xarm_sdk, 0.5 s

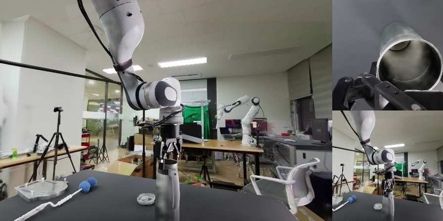R 587 -106 212, -2 2 -100, 98 -21 -2, 87. Camera 83 -318 386, 91 41 9, 41 -91 1
arm.set_servo_cartesian([586.7, -106.2, 212.4, -178.7, -0.6, 77.7])
arm.set_gripper_position(846)

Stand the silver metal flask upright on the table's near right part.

arm.set_servo_cartesian([586.6, -101.0, 207.4, -180.1, 0.0, 76.9])
arm.set_gripper_position(845)
